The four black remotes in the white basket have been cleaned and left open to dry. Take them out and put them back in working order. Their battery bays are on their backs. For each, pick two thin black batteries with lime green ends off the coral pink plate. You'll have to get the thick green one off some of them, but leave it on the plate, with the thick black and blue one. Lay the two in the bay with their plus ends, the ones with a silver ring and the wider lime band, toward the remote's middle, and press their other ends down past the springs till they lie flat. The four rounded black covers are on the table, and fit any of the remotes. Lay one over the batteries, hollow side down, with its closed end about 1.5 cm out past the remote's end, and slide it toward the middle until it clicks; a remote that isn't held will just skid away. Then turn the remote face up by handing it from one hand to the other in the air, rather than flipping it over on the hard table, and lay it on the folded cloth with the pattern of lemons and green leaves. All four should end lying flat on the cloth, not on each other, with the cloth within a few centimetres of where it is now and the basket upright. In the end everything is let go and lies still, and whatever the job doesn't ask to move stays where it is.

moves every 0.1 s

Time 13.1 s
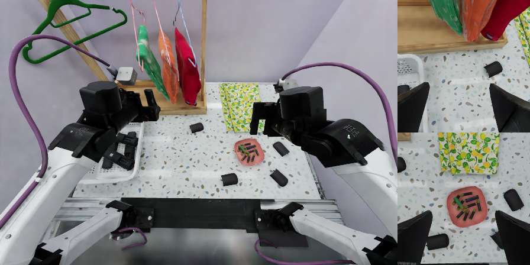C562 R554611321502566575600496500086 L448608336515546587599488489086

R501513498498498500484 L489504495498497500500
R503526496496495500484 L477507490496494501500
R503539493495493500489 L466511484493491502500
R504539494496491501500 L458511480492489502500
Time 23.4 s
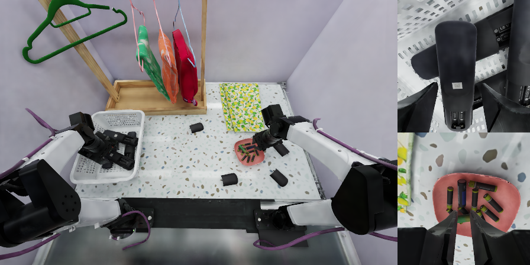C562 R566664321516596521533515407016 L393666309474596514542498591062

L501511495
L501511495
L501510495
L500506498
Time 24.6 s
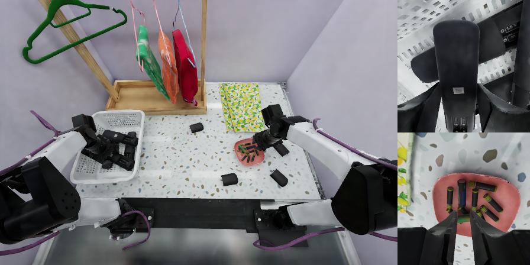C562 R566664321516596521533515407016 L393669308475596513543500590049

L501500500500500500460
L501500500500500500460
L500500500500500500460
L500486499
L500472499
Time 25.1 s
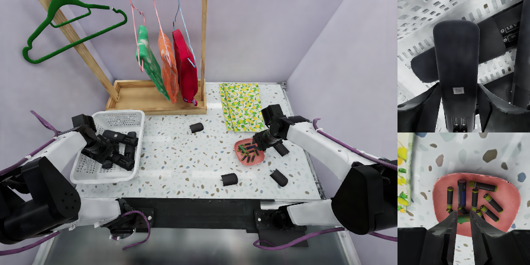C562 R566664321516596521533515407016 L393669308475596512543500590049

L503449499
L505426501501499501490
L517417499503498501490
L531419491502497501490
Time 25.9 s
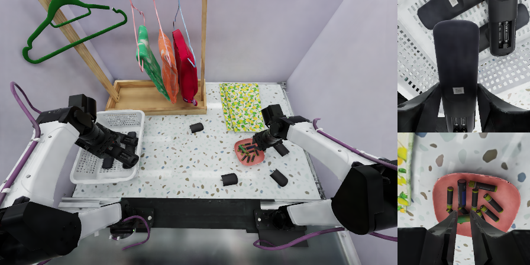C562 R566664321516596521533515407016 L409642305475596512546501589049

L531485485500493500490
L533489486501493500490
L540492486502493500490
L532494487502494500490
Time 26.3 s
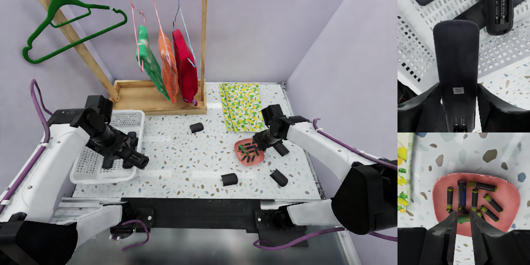C562 R566664321516596521533515407016 L420640303475596513546500589049

L531497487501492500490
L533499489500492500490
L540501490499492501490
L532501491499493500490
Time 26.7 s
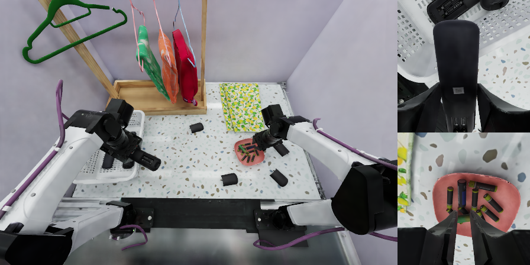C562 R566664321516596521533515407016 L433640301475596514546499589049

L529502494498491501490
L530502498498491501490
L538502500498492501490
L532498502500494500490
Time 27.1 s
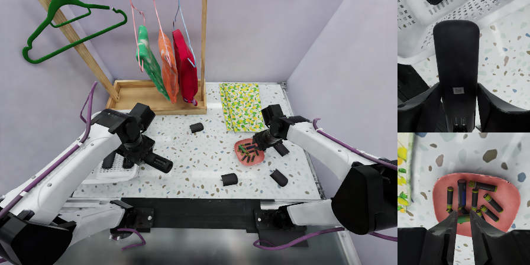C562 R566664321516596521533515407016 L443643300474596511544502590049

L530494507502492500490
L532493510502492500490
L539494512501493500490
L532496509501494500490
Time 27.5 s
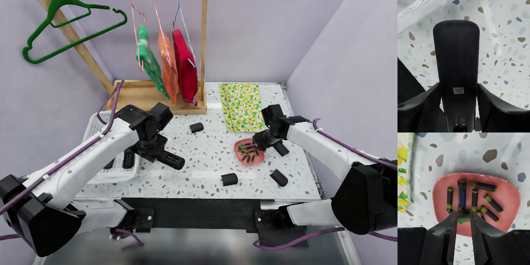C562 R566664321516596521533515407016 L455644303474596511542501591049

L530496509500493500490
L531495511500493500490
L538495516500494500490
L531497510500495500490
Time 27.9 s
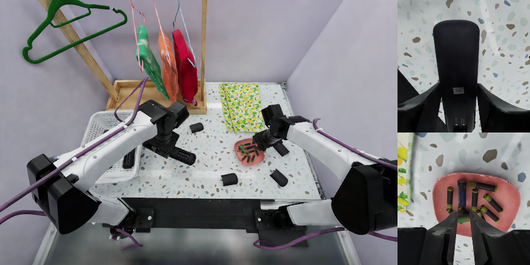C562 R566664321516596521533515407016 L466645307473596511540500592049

L529501508499495500490
L529503509499495500490
L536505513499495499490
L530504509499496499490
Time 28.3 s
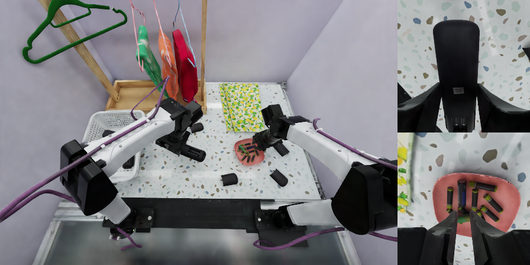C562 R566664321516596521533515407016 L475648311472596511538500592049

L526510507499496499490
L526514507500495498490
L532521511500495498490
L528517509500496498490
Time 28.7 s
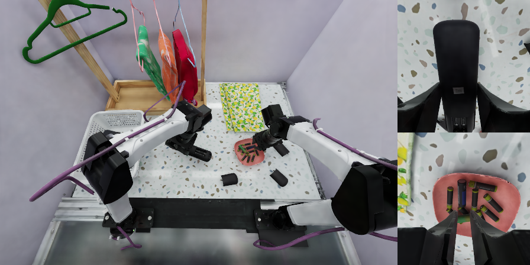C562 R566664321516596521533515407016 L482655313470595509537502593049

L523520508500496497490
L517518506501496496490
L515519506501496496490
L513522503500497497490
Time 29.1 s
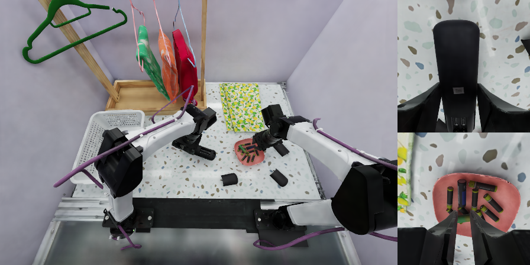C562 R566664321516596521533515407016 L487662316472595511535499594049

L510522499498497498490
L508519496498497499490
L506514496498497498490
L505512495498498499490
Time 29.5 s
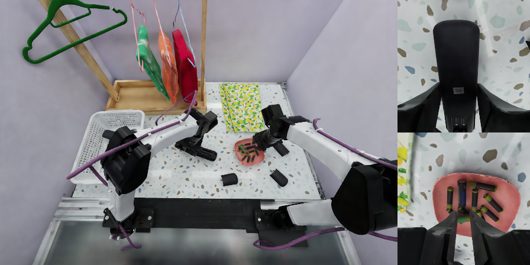C562 R566664321516596521533515407016 L488667317472595511534499594049

L503511495498498499490
L503511495497498499490
L502511494497498499490
L503510494497498499490
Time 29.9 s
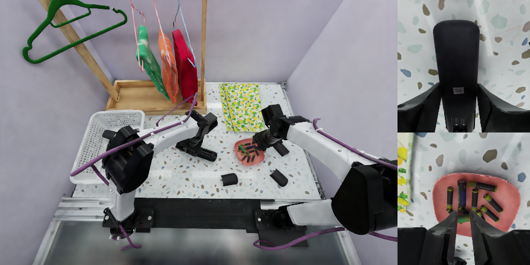C562 R566664321516596521533515407016 L489670317473596511534499594049

L502508494497498499490
L502505494497498499490
L502503494497498499490
L501502494497498500490
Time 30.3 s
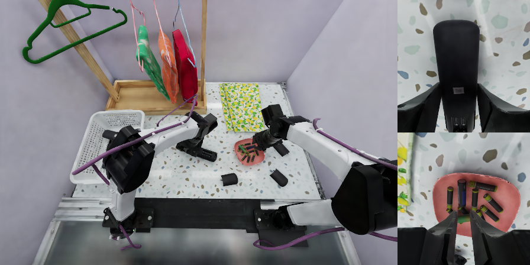C562 R566664321516596521533515407016 L489671317473596512534498594049

L501502493497498500490
L500502493497498500490
L500500494
L499500495
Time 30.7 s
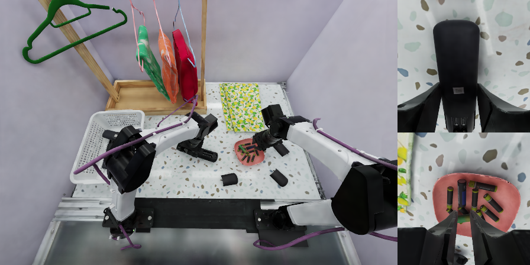C562 R566664321516596521533515407016 L490672316474596510533499595049

L498500496
L498499498
L498500499
hold
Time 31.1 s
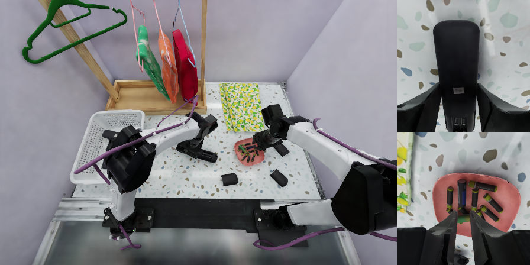C562 R566664321516596521533515407016 L489672315473596508532501595049

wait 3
L500503501
L499507500501501499490
L499507500
L500509501
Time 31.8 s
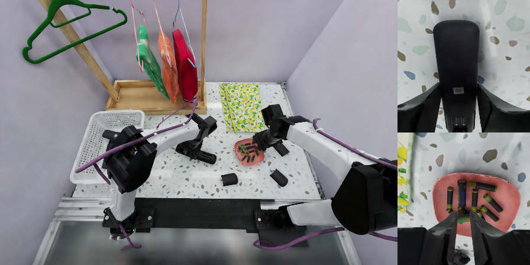C562 R566664321516596521533515407016 L488673314472596507532503595049

L503508504503500498490
L504507506503500498490
L503509505
L504509506
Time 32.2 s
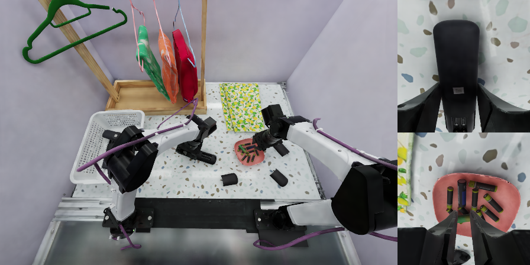C562 R566664321516596521533515407016 L488675315472596508532502595049

L504508506
L503506505
L502505505
L502505505
L503504505
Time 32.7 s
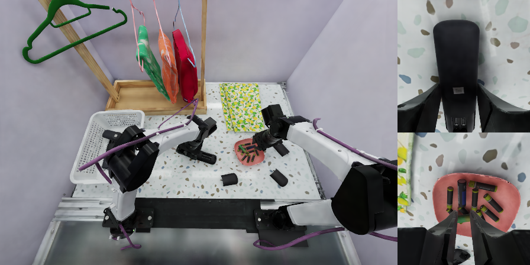C562 R566664321516596521533515407016 L489676315473596508532502595049

L502505504502501499524
L502504504502501499524
L501503503501500499522
L503504508503500498500
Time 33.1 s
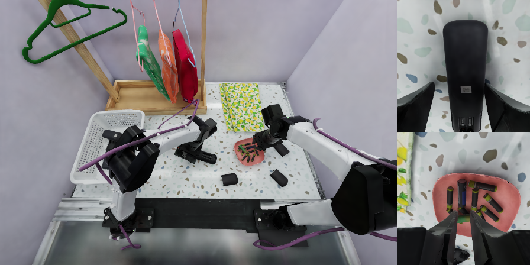C562 R566664321516596521533515407016 L488676313471596506534504594071

L504505509504500498500
L504505509504500498500
L504505509504499498500
L504505509504499498500
L505504509504500498500
L504505509504500498500
L504505509504500498500
L504505509504500498500
L504505509504500498500
L505504509504500498500
L504505509504500498500
L504505509504500498500
L504505509504499498500
L504505509504500498500
L504505509504500498500
L505505509504500498500
L504492509504500497500
L504478509504500497500
L505474509502502489500
L507471510501504481500
L506467510500506474500
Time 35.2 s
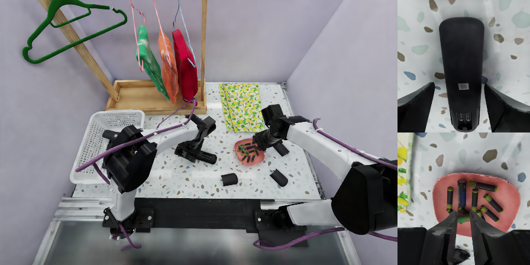C562 R566664321516596521533515407016 L488674314478597505535503594071

L504465508499507470500
L505467506499509468500
L507470505499511468500
L506473505499512467500
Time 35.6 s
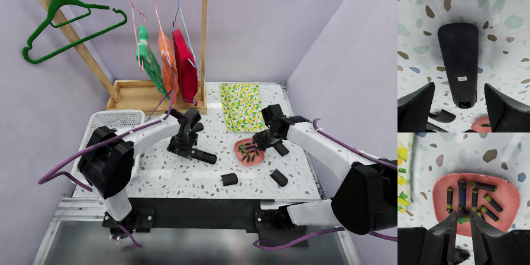C562 R566664321516596521533515407016 L486669315502600500538499593071

L505473506499512467500
L503475506500512466500
L501476506500512466500
L504477504509532472500
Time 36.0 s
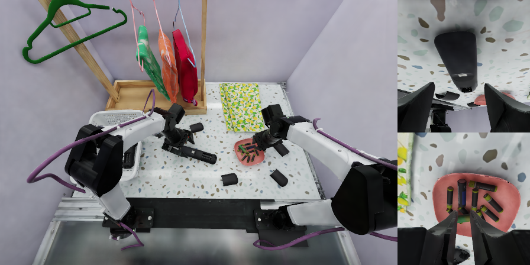C562 R566664321516596521533515407016 L483667316528596492543495590071

L508477504520550479500
L511480503529566484500
L511483505533573487500
L509487505534577489500
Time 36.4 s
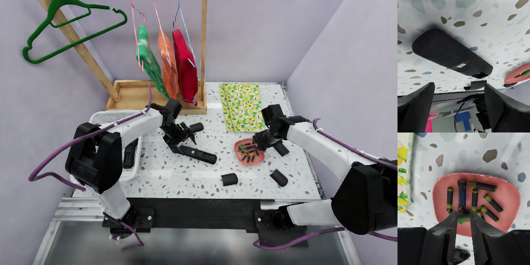C562 R566664321516596521533515407016 L484664317536593493581472552071

L506491501534578491500
L503492500534579492500
L502491501534579492500
L503491504534579492500
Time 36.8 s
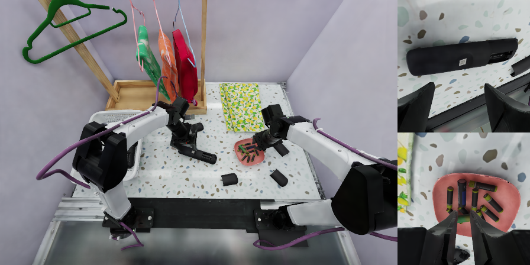C562 R566664321516596521533515407016 L484664316537593492590463477071

L503491506535578492500
L503491507535578492500
L503490508535578492500
L503488508536579491500
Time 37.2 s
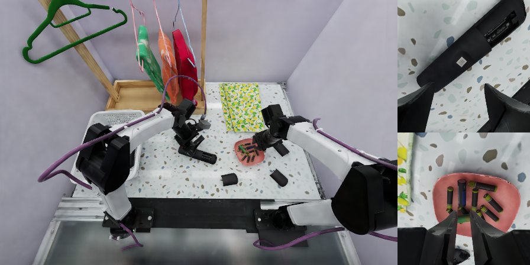C562 R566664321516596521533515407016 L485666316536593490547473416071

L502487507537579491500
L499485507529559484500
L497483511521540476500
L497483514512525470500
